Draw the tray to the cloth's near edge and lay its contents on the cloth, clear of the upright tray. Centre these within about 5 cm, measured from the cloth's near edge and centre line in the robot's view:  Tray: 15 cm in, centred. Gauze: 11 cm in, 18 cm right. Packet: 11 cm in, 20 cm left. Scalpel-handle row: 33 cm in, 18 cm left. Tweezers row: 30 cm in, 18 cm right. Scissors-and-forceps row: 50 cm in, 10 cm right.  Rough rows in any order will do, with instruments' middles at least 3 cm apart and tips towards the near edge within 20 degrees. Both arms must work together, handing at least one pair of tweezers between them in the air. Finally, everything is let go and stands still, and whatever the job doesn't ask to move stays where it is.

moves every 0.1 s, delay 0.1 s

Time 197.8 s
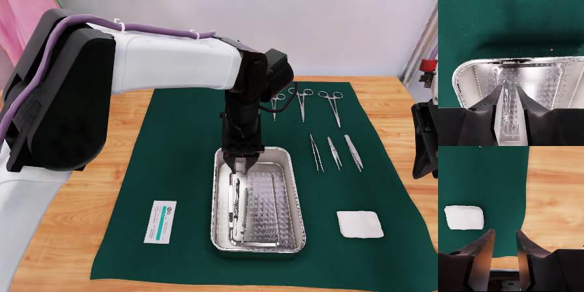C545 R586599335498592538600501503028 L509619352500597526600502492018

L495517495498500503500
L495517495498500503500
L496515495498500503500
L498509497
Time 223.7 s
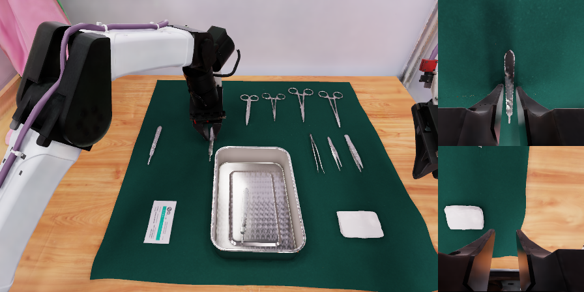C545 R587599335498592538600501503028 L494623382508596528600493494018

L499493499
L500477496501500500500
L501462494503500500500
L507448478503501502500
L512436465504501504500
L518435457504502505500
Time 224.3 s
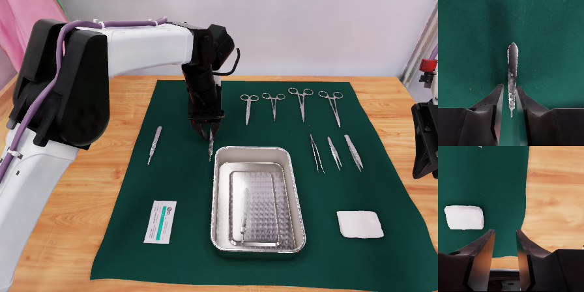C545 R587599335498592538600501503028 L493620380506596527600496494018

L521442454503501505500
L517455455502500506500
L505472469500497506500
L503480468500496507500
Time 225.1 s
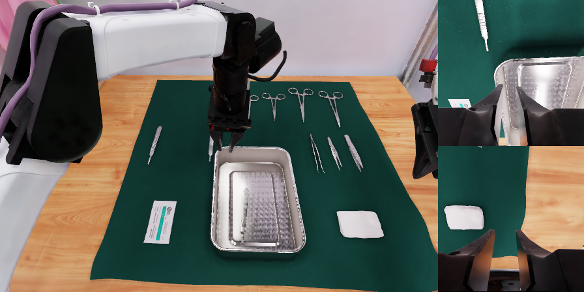C545 R587599335498592538600501503028 L502608358495596527599508488018

L508479466503497505500
L508481462502497507500
L505481470502497505500
L508481467502498505500
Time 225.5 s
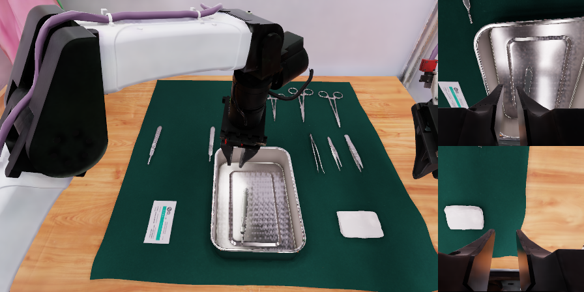C545 R587599335498592538600501503028 L507607345489596526598515486018

L509481467503498506500
L507482469503497506500
L507491474503497505500
L507502480502497504500
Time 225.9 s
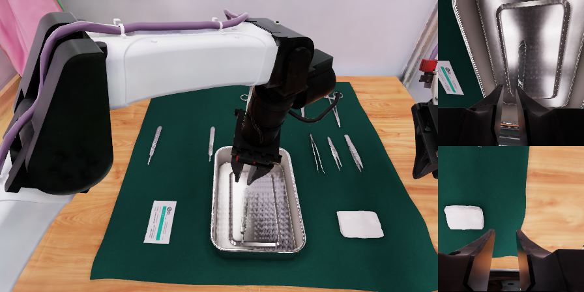C545 R587599335498592538600501503028 L510606336484595526597520484018

L502512491502497504500
L498518497501497504500
L496522500501497504500
L499516503502497503500
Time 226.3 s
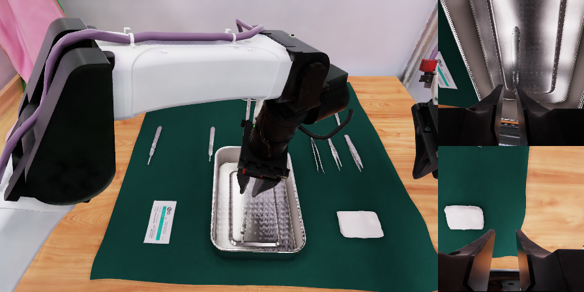C545 R587599335498592538600501503028 L511609330482595526596523484018

L501512503502498501500
L502509504503498501500
L501510504502498501500
L501510503502498501500
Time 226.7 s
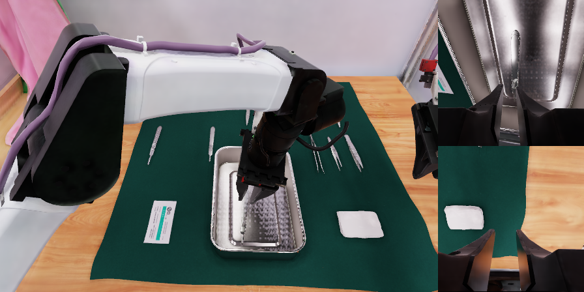C545 R587599335498592538600501503028 L511613330481595526596524484018

L501511503502498501500
L500512502502498502500
L500510503502498502500
L500506503502498502500
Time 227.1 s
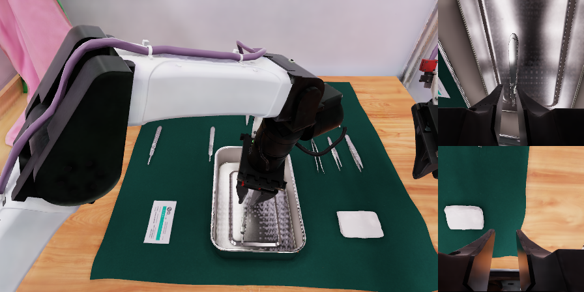C545 R587599335498592538600501503028 L511615330481595526596524484018

L499503503502498502500
L499501502502498502500
L499501502502498502500
L499501502502498502500
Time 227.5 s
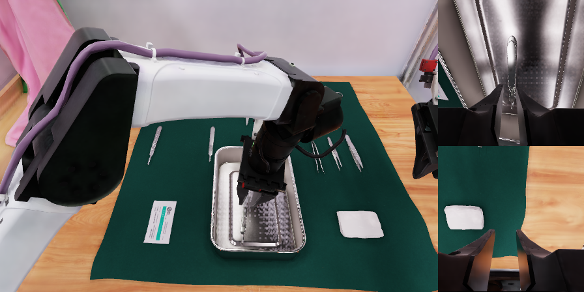C545 R587599335498592538600501503028 L511617331480595526596524485018

L499501502
hold
L501497501
L502495500
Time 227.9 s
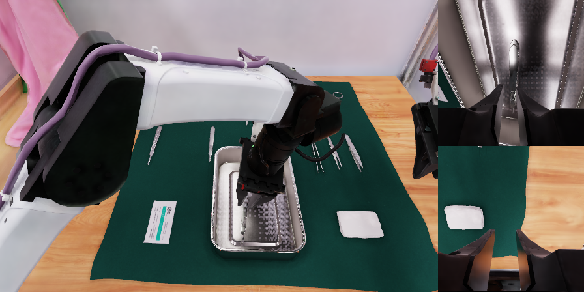C545 R587599335498592538600501503028 L511618331478594527596526487018

L503495500
L502496500
L501498499
hold
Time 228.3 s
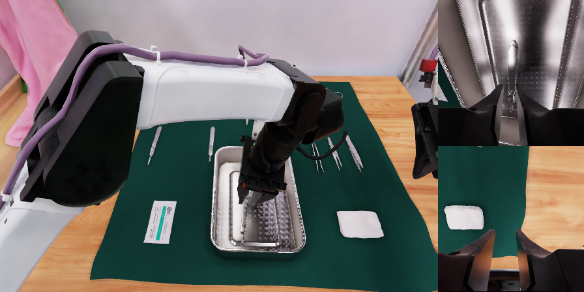C545 R587599335498592538600501503028 L511617332479594528596526487018

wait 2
L500504500
L500507500
L500508500
L498510499
L498513499
L498515499
L498515499
L498515499
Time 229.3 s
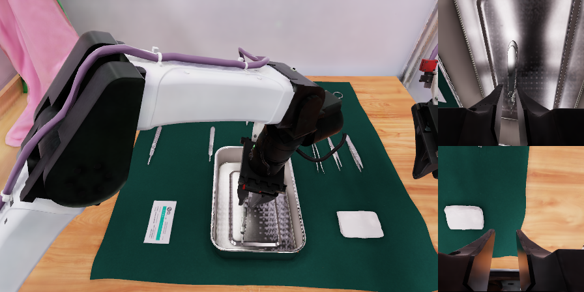C545 R587599335498592538600501503028 L511618331479594528596526487018

L497517498
L496516498
L497514498
L498511499
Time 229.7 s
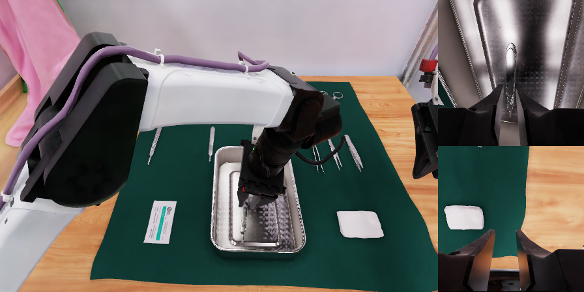C545 R587599335498592538600501503028 L511620332479594528596525487018

L497510498
L497510498
L497510498
L497508498
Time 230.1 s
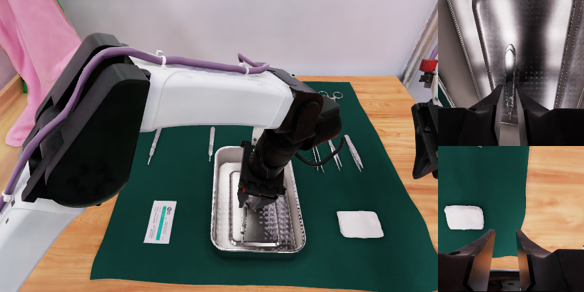C545 R587599335498592538600501503028 L511620332479594528596525487018

L498505499
L499503500
L500503500
L499503500
L500502500
L499502500
L499502500
L499502500
L500502500
L500502500
L500502500
L500502500499499500482
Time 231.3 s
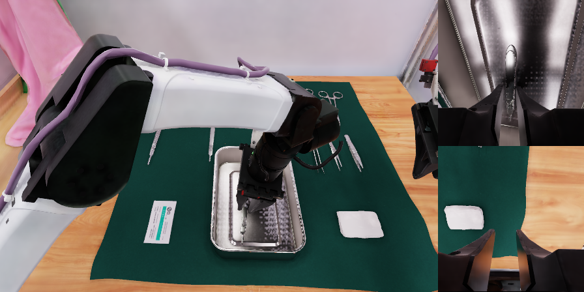C545 R587599335498592538600501503028 L511622331478594527596526487018

L499502500499499500482
L499502499499499500490
L499501499499500500490
L499501499499500500490
L499501499
L499499499
L499496498
L499490498
L499485498
L499471498
L501458499
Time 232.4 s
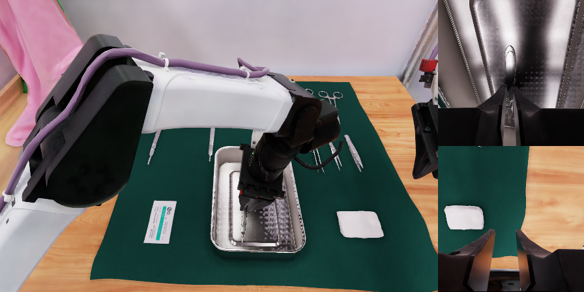C545 R587599335498592538600501503028 L511622331479594528596525487010

L502443500
L503433501
L499448499
L495465496
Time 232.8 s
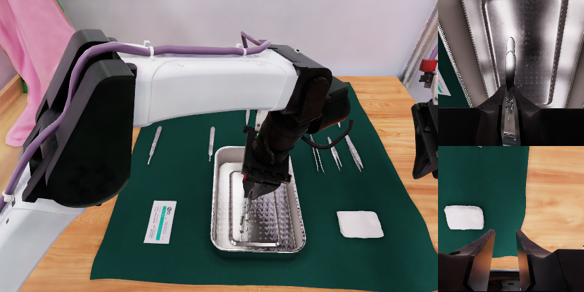C545 R587599335498592538600501503028 L513610332480594528596524487010

L492481494498500502490
L495484496
L498485498
L500485499
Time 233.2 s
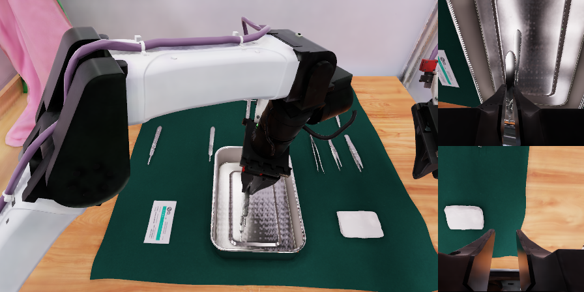C545 R587599335498592538600501503028 L511607331478594527596526487010

L501486500
L502487501
L501491501
L501494500
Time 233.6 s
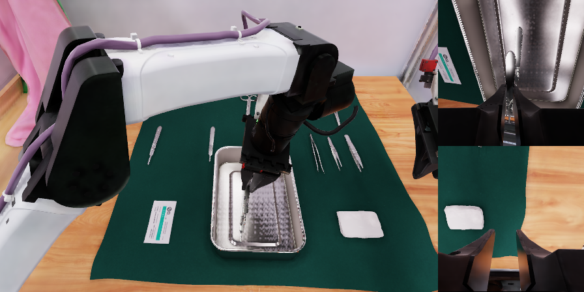C545 R587599335498592538600501503028 L511605331478594526596526487010

L501495500
L501495500
L501495501
L501495501
L501495501
L501496501
L501496501
L501497501
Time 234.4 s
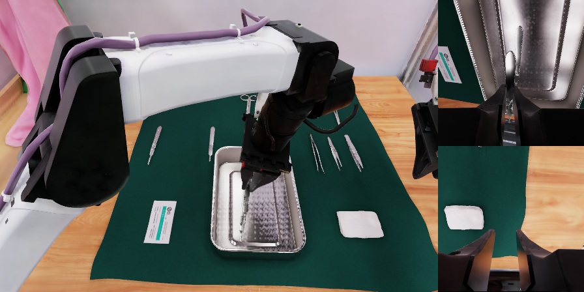C545 R587599335498592538600501503028 L511605331478594526596526487010

hold
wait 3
L492501513500499499490
L485501525500498497490
L479501536500498495490
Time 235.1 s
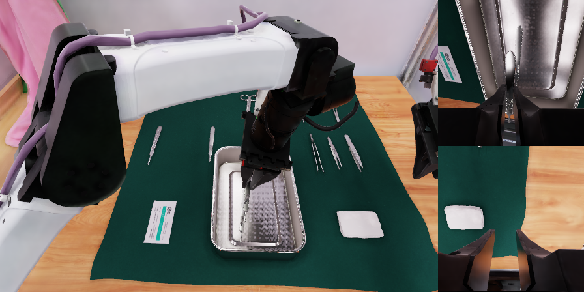C545 R587599335498592538600501503028 L511603332479594527596525487010

L473502544500497494490
L474504545500499493490
L478506541499500493490
L480507539499501493490
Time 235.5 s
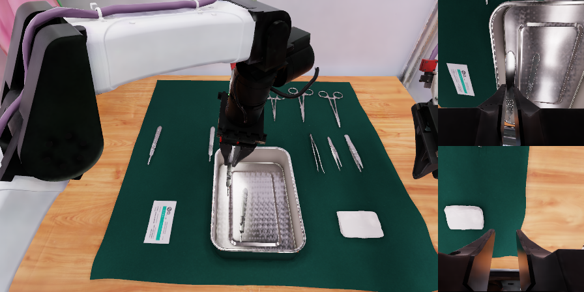C545 R587599335498592538600501503028 L504602343483595526598520492010

L481507540499501493490
L480507540499501493490
L480509541499501493490
L481511542500501493490
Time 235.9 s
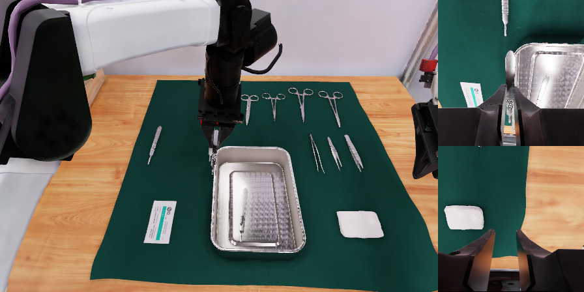C545 R587599335498592538600501503028 L495602356489596525599513495010

L485513540500502493490
L487521540500502494490
L487532539499502496490
L490537532498503497490
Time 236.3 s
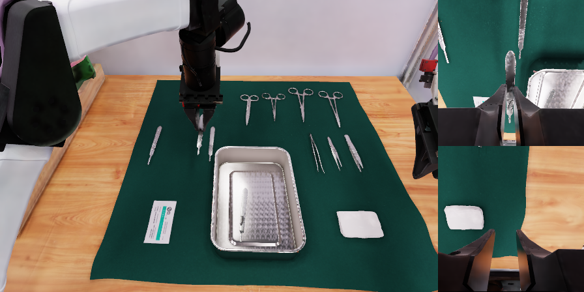C545 R587599335498592538600501503028 L488601367495596526600506496010

L490544529498503499490
L492543526498503499490
L494541526
L497535520
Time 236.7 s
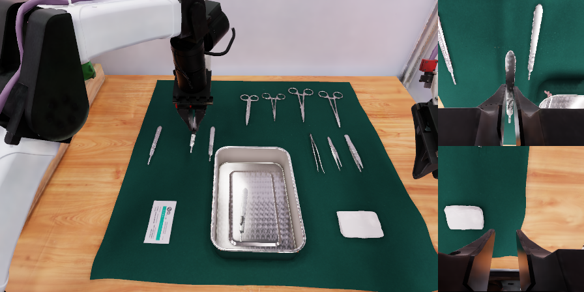C545 R587599335498592538600501503028 L485607374496597524600505496010

L497533518
L498529515
L499529516
L497530515
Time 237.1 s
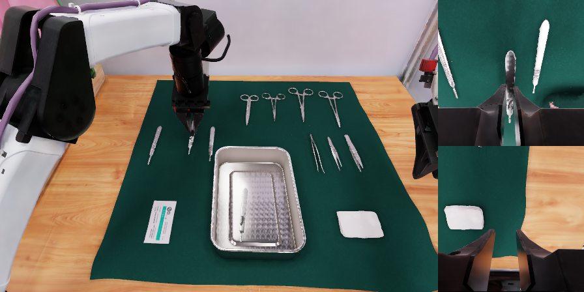C545 R587599335498592538600501503028 L483613378497597524600505494010

L497530514
L497528512
L499527510
L500528508
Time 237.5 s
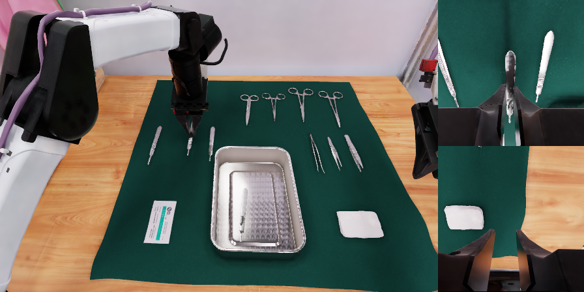C545 R587599335498592538600501503028 L482616380497597524600505494010

L500528507
L500527506
L498528503
L497528502497500501490
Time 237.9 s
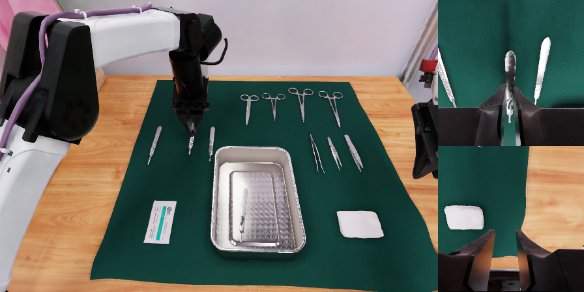C545 R587599335498592538600501503028 L483616381498597526600503494010

L497528501497500501490
L497528500497500501490
L497528500496500502490
L496526499496500502490
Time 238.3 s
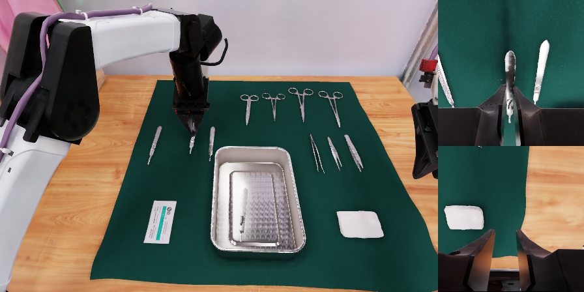C545 R587599335498592538600501503028 L483617382499596527600503494010

L496518499497500501490
L499505500
hold
hold
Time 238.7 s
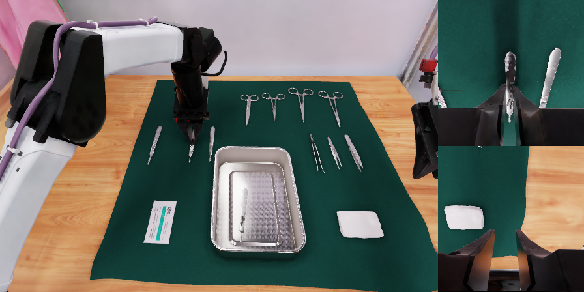C545 R587599335498592538600501503028 L482623381497597523600504494010

hold
L500499501501500500514
L499499501500500500508
L499500501500500500507
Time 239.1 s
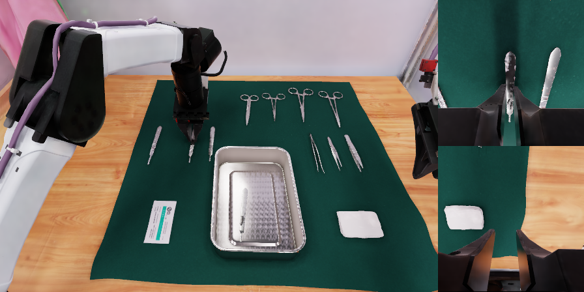C545 R587599335498592538600501503028 L482623382497597523600504494015

L502500500
L502500499
hold
L502499499
L502500499
L502496499
L501492499
L502475497502500499500
L503459495505500498500
L512446479504500498500
L520433465503501499500
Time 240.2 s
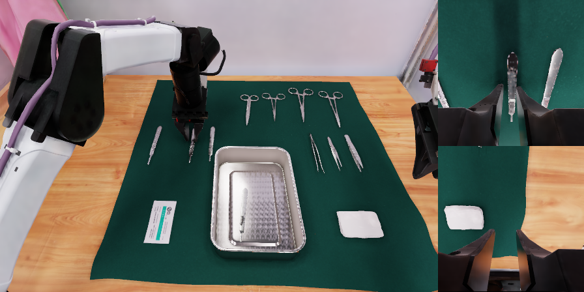C545 R587599335498592538600501503028 L481623381497597523600504494018

L521439469503501499500
L521449465
L515462464500499501500
L512467460499498502500
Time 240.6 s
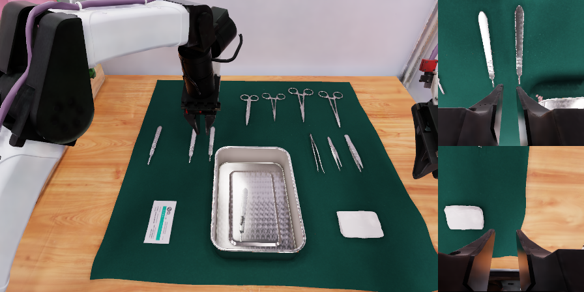C545 R587599335498592538600501503028 L489611374501597526599502490018

L507470469499498502500
L511472466
L514476463
L515479457501498501500
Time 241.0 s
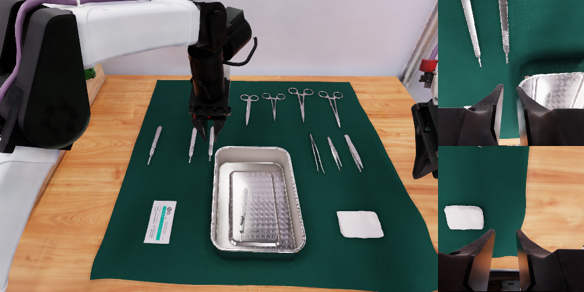C545 R587599335498592538600501503028 L494607364499597523599503489018

L513478467
L516478470504499499500
L515480470504498499500
L517482464504498500500
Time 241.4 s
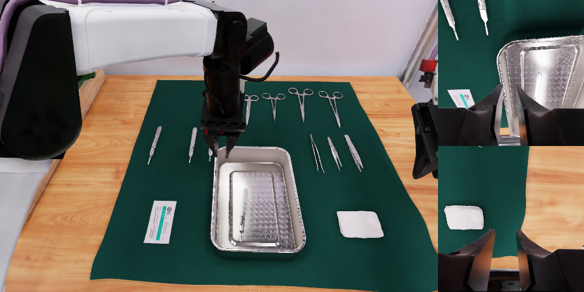C545 R587599335498592538600501503028 L500607352498598521599504487018

L514481473504498499500
L518481471504499499500
L517482471504498499500
L515483470504497499500
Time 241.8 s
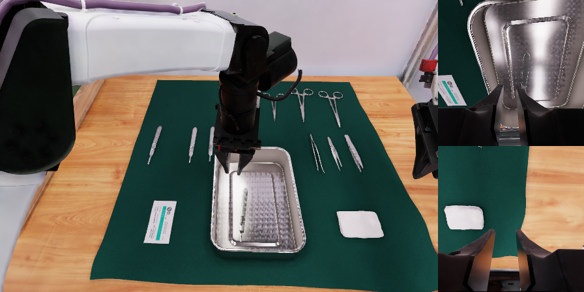C545 R587599335498592538600501503028 L506607341498598521599505485018

L513490473504497499500
L511497477504498498500
L505504489504497498500
L502506497504497498500
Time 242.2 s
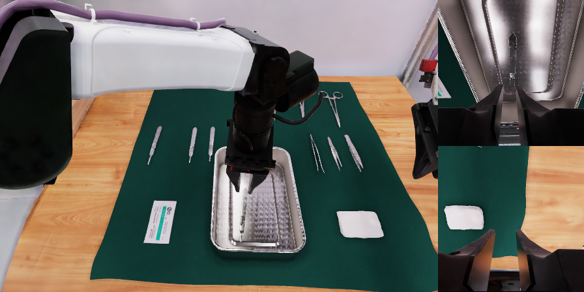C545 R587599335498592538600501503028 L510610332497598520599506484018

L501503503505497497500
L503496505505497497500
L502496505505498498500
L502494505505498498500
